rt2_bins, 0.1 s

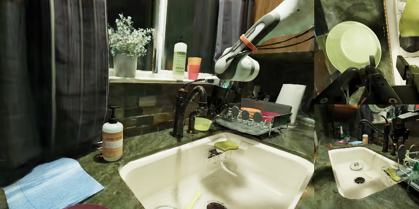R 616 -92 96, 23 -4 -97, -96 14 -24, 39. Camera 126 600 296, 81 -55 -19, -55 -83 6

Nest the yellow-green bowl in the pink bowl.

0 130 128 121 128 128 128 144
